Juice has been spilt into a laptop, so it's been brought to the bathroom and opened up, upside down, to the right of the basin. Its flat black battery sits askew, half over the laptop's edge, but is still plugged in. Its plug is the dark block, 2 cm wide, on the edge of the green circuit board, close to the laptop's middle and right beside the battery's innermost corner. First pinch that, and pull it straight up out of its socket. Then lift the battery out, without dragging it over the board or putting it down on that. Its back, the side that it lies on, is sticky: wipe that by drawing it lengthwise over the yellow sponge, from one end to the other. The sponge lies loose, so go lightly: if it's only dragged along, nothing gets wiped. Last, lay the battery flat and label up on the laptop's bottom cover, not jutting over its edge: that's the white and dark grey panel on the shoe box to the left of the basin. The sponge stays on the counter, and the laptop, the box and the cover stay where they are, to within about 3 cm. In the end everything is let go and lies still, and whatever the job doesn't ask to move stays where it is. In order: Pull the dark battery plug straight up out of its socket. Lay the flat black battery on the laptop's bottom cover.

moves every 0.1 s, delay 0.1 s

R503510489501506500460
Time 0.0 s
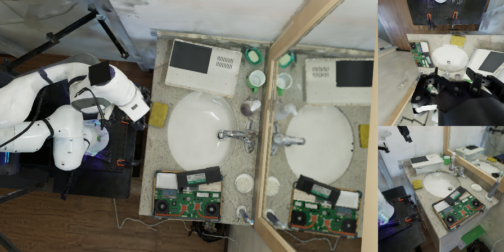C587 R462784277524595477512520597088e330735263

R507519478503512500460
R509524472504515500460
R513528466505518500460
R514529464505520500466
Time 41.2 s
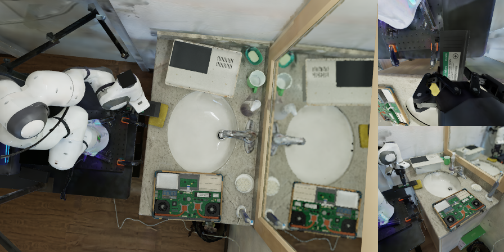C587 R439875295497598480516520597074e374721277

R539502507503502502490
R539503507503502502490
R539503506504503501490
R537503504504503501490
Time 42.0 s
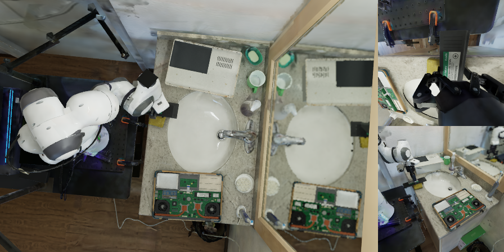C587 R462874293498598480516520597074e402721262

R532504498503503503490
R532503497501502502490
R533502496
R535502493
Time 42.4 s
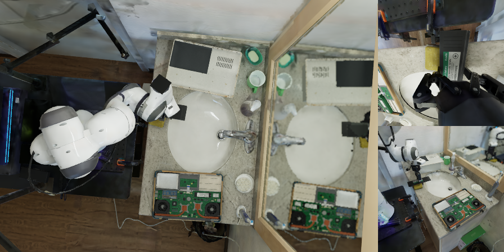C587 R472875291496598483517518597074e413724250

R535502491
R536503489
R535503489
R530503492
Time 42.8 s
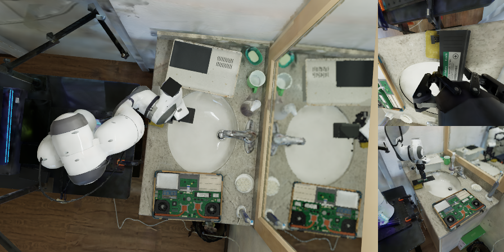C587 R482874287496598482519518596074e418727246

R525503495
R515503499
R508501502
R503494503
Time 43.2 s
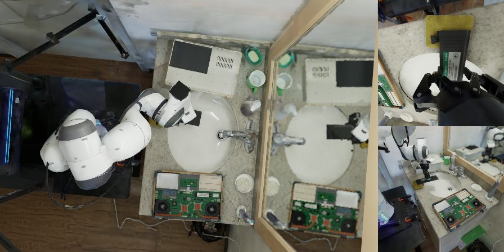C587 R488874286495598483520517596074e421730243

R502487502
R501475502
R499464501
R499468498
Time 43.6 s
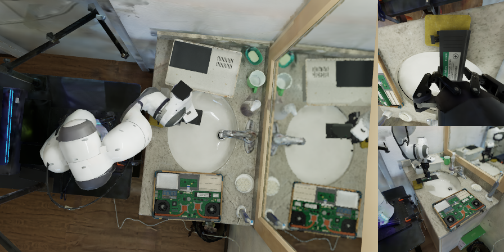C587 R489871287494599485519516597074e420729243

R498477495497498499490
R496487494497498500490e482489520
R494494496
R494497496
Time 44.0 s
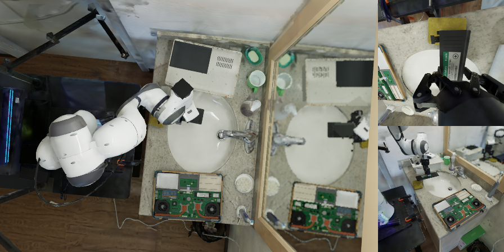C587 R490866287495599484519516597074e416726246

R495497497
R496498497
R498498498
R499498498
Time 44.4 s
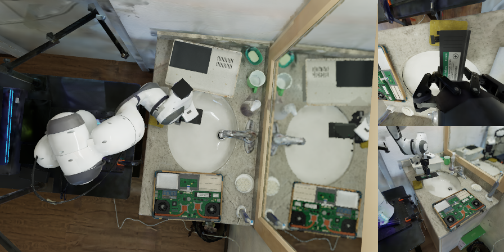C587 R488865286494598483518517597074e414725248

hold
hold
hold
R501502501
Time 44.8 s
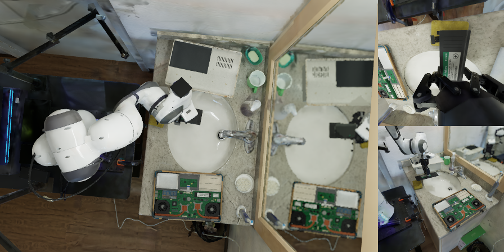C587 R488865286495598482518519597074e413725249

R500502502
R500502502
R500501503
R500501503
R504480502502501500490
R508459501
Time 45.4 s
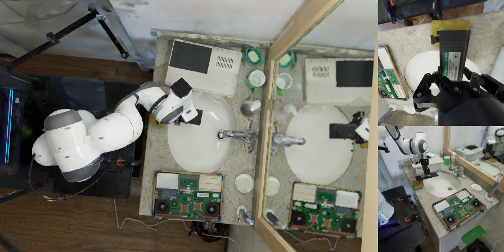C587 R488864286494598483518518597074e411724251

R514439503502501498490
R519428501499500497490e435484576
R520443510496499496490
R519462520494499496490
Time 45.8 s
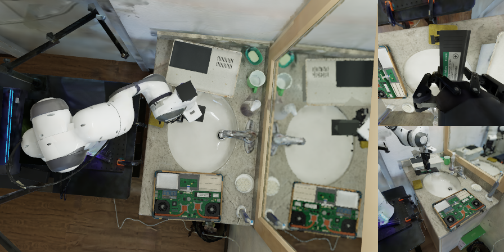C587 R493848290494599491519510598074e403721258

R517480529496500498490
R519491535
R524497540504503501490e557519448
R526500544506503502490e561523455
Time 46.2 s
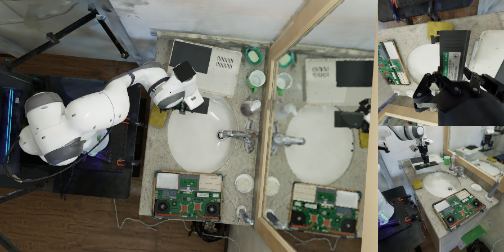C587 R496843299500599483517516597074e405722259

R526503545506504503490
R526504546504504503490
R526503545503504502490
R527503545503503501490
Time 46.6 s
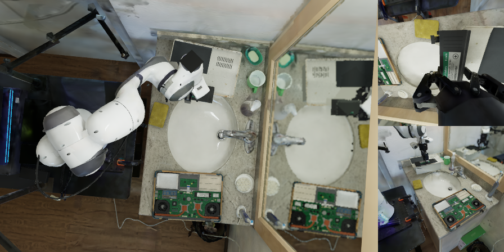C587 R502843313498599488517512598074e418727253

R528503545502503501490
R529503543502503501490
R529503543501504501490
R529503542501504500490e539530516
